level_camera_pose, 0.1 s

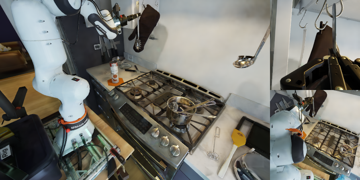R 30 24 1035, 91 -26 32, 31 -9 -95, 3. Camera 630, -1 59 81, 100 1 0
R508506509591474532531491405003

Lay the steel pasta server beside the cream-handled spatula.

R507506508591475533532492406000
